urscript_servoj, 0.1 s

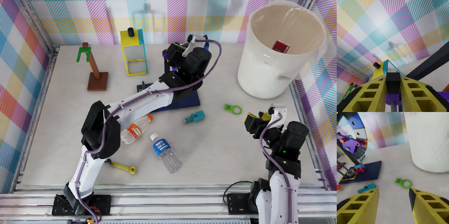R joints -21 34 15 -2 -36 4, 268 -305 170, 92 27 -29, 19 -94 -27, 43. L joints -51 124 112 -7 -64 18, 473 -32 295, 96 25 -16, 12 -81 -57, 18. Camera -166 -6 948, 50 1 -87, -1 -100 -1
servoj([-0.3704, 0.5890, 0.2573, -0.0326, -0.6344, 0.0763]) # right
rq_move(136) # right
servoj([-0.8905, 2.1636, 1.9526, -0.1244, -1.1179, 0.3146]) # left
rq_move(206) # left

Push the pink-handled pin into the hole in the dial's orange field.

servoj([-0.3971, 0.5449, 0.2890, -0.2219, -0.4333, 0.0493]) # right
rq_move(134) # right
servoj([-0.8857, 2.1623, 1.9463, -0.1093, -1.1111, 0.3160]) # left
rq_move(255) # left
